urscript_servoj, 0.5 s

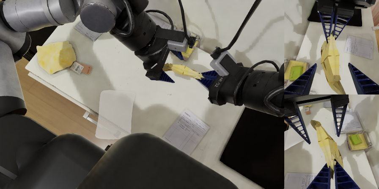R joints -57 -49 21 -110 -92 82 -114, 381 -21 153, 8 72 -69, 99 -10 1, 10. L joints -60 70 -35 -115 106 62 116, 368 44 156, 11 -72 -68, -99 -15 1, 76. Camera 139 25 699, 20 12 -97, 51 -86 0
servoj([-0.9987, -0.8511, 0.3716, -1.9174, -1.6025, 1.4386, -1.9955]) # right
rq_move(230) # right
servoj([-1.0403, 1.2197, -0.6156, -2.0049, 1.8424, 1.0763, 2.0282]) # left
rq_move(68) # left

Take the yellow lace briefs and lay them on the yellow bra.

rq_move(255) # right
servoj([-1.0404, 1.2226, -0.6183, -2.0125, 1.8340, 1.0710, 2.0198]) # left
rq_move(255) # left
